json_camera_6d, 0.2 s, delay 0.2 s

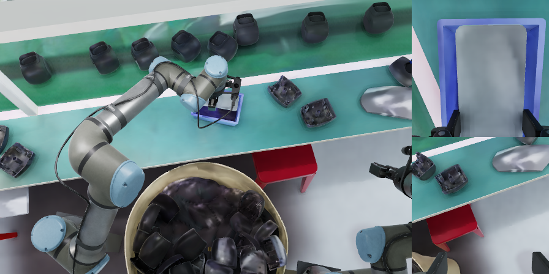R 544 93 1094, 9 -15 98, 98 18 -6, 87. L 36 -153 1492, 2 26 97, -19 95 -25, 66. Camera 1485, 0 -31 -95
{"right": {"position": [0.544, 0.093, 1.094], "rotation": [0.166, -0.972, -0.166, 0.982, 0.178, -0.062], "gripper": 0.087}, "left": {"position": [0.036, -0.153, 1.492], "rotation": [0.981, 0.181, -0.070, -0.193, 0.949, -0.249], "gripper": 0.066}}

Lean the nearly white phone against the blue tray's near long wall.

{"right": {"position": [0.544, 0.093, 1.094], "rotation": [0.166, -0.972, -0.166, 0.982, 0.178, -0.062], "gripper": 0.087}, "left": {"position": [0.077, -0.127, 1.481], "rotation": [0.937, 0.317, -0.147, -0.323, 0.946, -0.020], "gripper": 0.050}}
